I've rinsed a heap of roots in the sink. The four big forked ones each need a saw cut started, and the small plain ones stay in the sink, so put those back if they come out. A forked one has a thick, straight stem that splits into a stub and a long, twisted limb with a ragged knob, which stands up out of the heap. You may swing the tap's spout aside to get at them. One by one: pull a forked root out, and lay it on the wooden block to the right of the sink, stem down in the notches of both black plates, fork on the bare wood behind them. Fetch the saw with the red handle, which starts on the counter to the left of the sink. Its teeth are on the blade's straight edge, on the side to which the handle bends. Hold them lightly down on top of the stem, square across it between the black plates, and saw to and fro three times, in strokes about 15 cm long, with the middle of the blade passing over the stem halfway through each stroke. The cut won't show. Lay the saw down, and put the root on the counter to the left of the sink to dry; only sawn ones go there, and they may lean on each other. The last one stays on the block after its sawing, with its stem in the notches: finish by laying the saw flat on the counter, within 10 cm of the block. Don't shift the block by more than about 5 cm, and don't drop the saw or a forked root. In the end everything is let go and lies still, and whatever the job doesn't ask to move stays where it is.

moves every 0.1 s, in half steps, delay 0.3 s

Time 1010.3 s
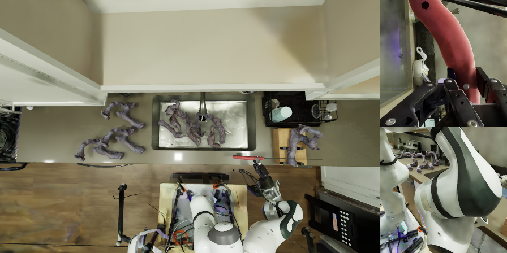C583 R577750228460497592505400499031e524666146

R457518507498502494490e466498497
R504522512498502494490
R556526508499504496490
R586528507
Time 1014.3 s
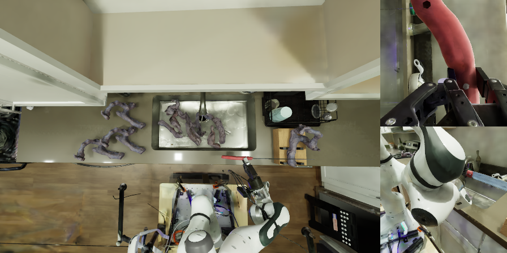C583 R561743229460499592503400501031e502665139

R493486501487500500490
R487474500476500499490
R477472498460500499490
R468472493451498496490
R459480487444498494490
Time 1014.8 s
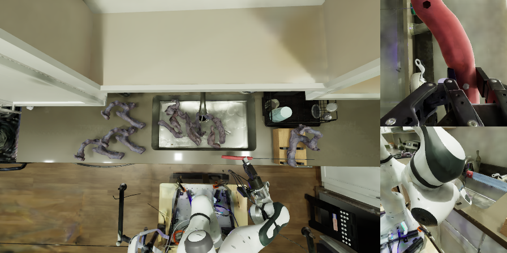C583 R561743229460501592504400503031e500665139

R456486484441498494490
R447490486441500494490
R442492486441500494490
R430494487441502494490
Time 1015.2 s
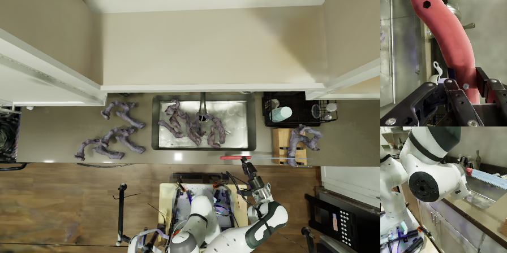C583 R558741230459521589504403525031e486668136

R423492488441502494490
R417492490444502494490
R414490490447504495490
R410486491449502495490
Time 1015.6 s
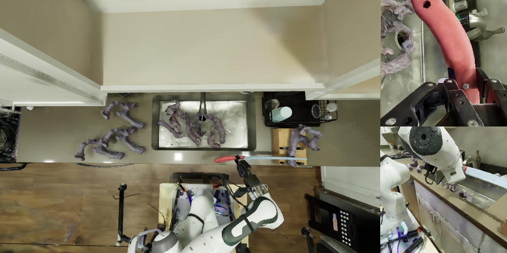C583 R548740229458545579503414551031e470674133

R406484492452500498490
R404488493450500499490
R404496493449500498490
R415516494448500499490
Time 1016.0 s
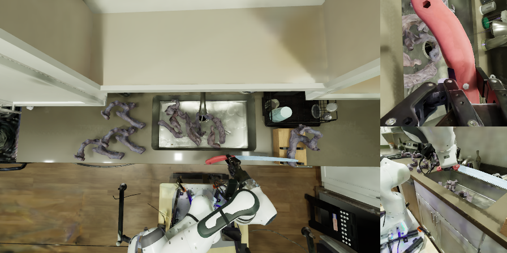C583 R535741229460565565504431572031e457683131

R425532494445498499490
R444552494448498499490
R459566494452498501490e514480530
R475554495462498500490
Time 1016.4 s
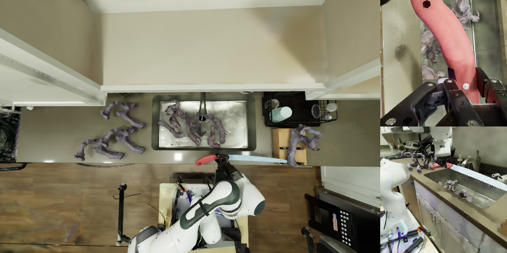C583 R521744230460578547505450587031e450690130

R488558495466496502490
R499562498467498501490
R506568501467498501490
R508574504467498501490
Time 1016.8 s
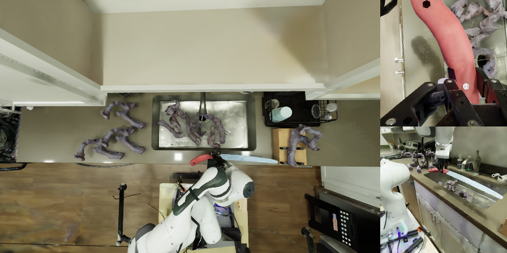C583 R513755229460587529506471595031e449690133

R508578506467496501490
R508576506468496503490
R508576509474496503490
R506576511481496502490
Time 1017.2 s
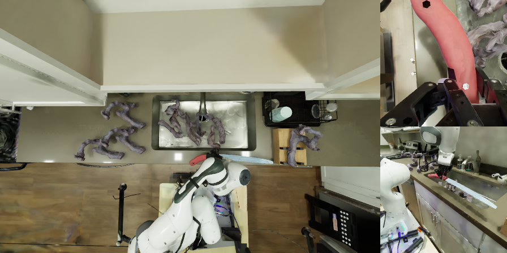C583 R512768228460590516507486599031e451687139

R506550513488496502490
R503536513494496502490
R503528513
R503520513
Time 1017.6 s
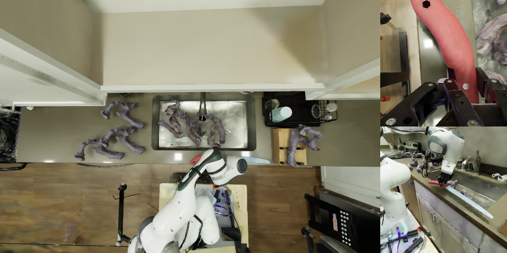C583 R513782227460592504507498600031e456682146

R502516512
R500506510501496502524
R502500509501496502524
R502496509503496500524
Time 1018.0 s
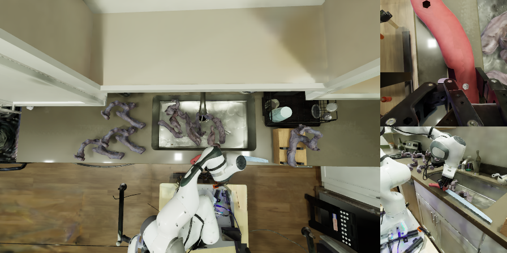C583 R513787227460591502507501600031e460680149

R503496510503496500517
R503496510503496500508
R502496509
R502496509
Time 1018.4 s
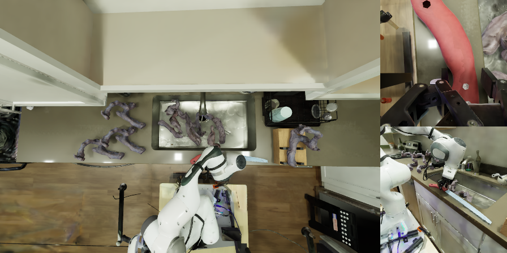C583 R513788227459591502507501600051e461679150

R501496507
R501496504
hold
hold
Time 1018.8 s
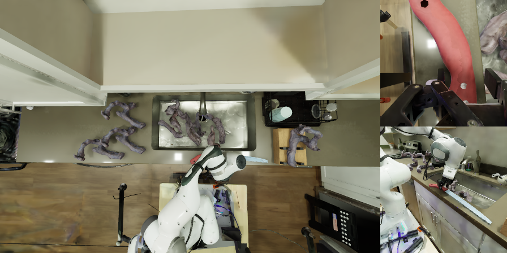C583 R513788228459591502507501600055e462679150

R502500496
R502456496
R502412496
R495372497500500500516
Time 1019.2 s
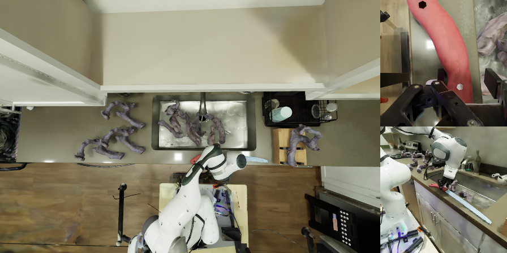C583 R513788229459591503506500600055e462678150

R485350494499500498516
R475346492495502497514
R470348488493502495505
R473394489493504495500
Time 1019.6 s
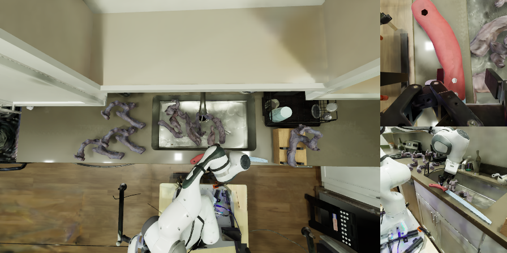C583 R514777230457590504504498600061e462679148

R479438486495504497500
R483476485493504498500
R485494484493504501500
R484496487493504501500
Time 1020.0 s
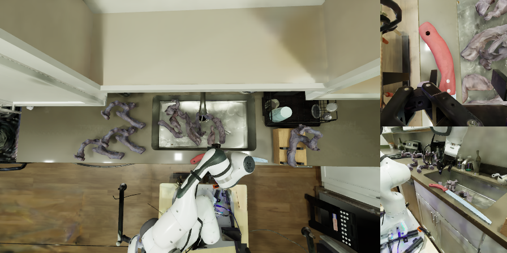C583 R513757231458591504504497600071e458681144

R484496487493504501500
R487496490
R489494493
R495496497
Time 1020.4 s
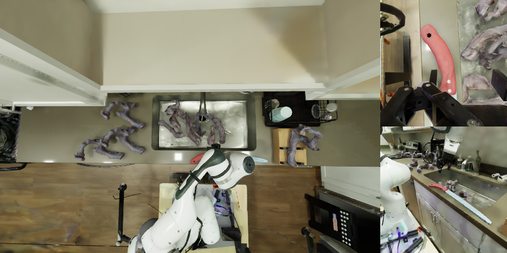C583 R512756230459591503504499600071e457682143

R499496498
hold
hold
hold
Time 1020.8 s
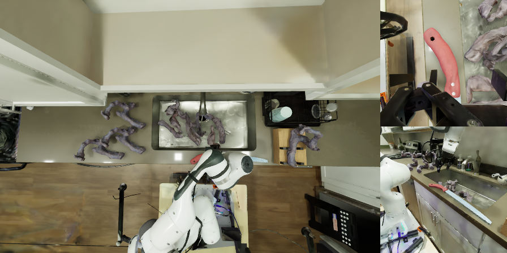C583 R511755229459591502505501600071e457682142

hold
hold
hold
hold
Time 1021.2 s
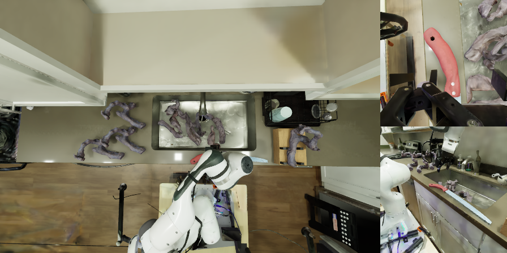C583 R511755229459591502506500600071e456682142

hold
hold
hold
hold
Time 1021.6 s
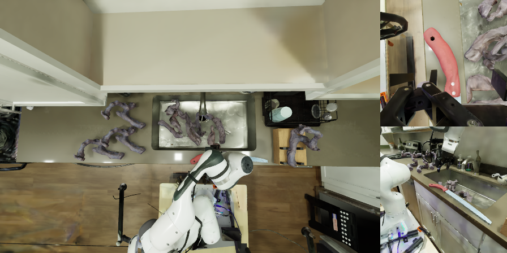C583 R511755229459591502506500600071e456682142

hold
hold
hold
hold
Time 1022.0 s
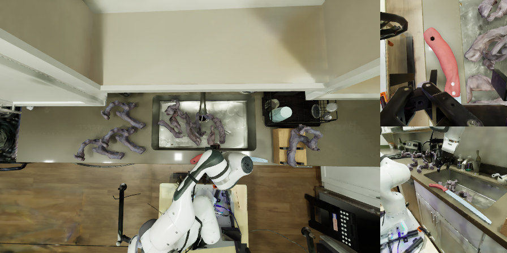C583 R511755229459591502506501600071e456682142

done
